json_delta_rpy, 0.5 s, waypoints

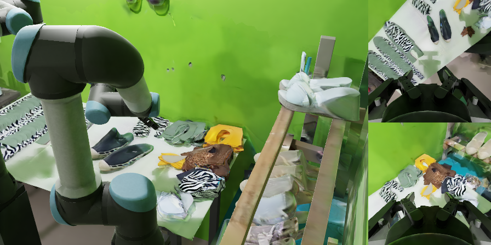R 402 -119 232, 49 -40 -77, -68 -73 -5, 85. L 328 286 371, 0 0 -100, -64 -77 0, 85. Camera -633 -706 937, 78 35 -52, 41 -91 0

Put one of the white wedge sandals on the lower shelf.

{"right": {"position": {"x": 61.2, "y": -180.5, "z": 147.8}, "rotation": {"roll": 7.5, "pitch": 8.7, "yaw": -19.5}, "grip": 0.99}, "left": {"position": {"x": 0.0, "y": 0.0, "z": -0.1}}}
